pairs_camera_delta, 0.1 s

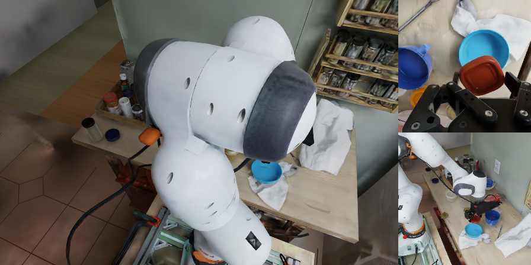R 252 76 883, -2 65 76, -26 73 -64, 77. Camera 854, 0 -64 -77

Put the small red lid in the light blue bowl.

position x=+6 y=+23 z=+1 rotation rx=+1.1 ry=+2.3 rz=+2.0 grip=-40
